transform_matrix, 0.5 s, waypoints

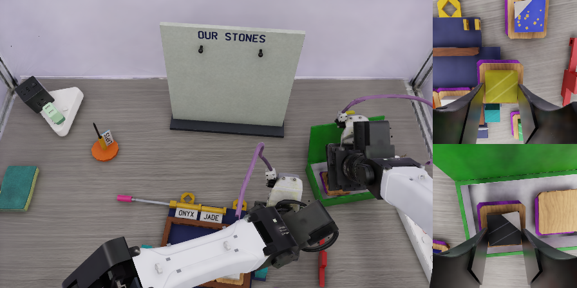R 410 -288 56, 56 4 -83, 8 -100 1, 40. L 259 -118 71, 53 -10 -84, -16 -99 2, 40. Camera -11 2 861, 54 -1 -84, -1 -100 1
right matrix: 0.823 0.082 0.562 0.410 0.074 -0.997 0.037 -0.288 0.563 0.012 -0.826 0.056; gripper: 0.040
left matrix: 0.831 -0.159 0.533 0.259 -0.123 -0.987 -0.102 -0.118 0.543 0.019 -0.840 0.071; gripper: 0.040

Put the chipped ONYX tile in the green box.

right matrix: 0.820 0.099 0.564 0.415 0.079 -0.995 0.060 -0.283 0.567 -0.005 -0.824 0.037; gripper: 0.000
left matrix: 0.825 -0.141 0.547 0.261 -0.117 -0.990 -0.078 -0.123 0.552 0.000 -0.834 0.049; gripper: 0.000
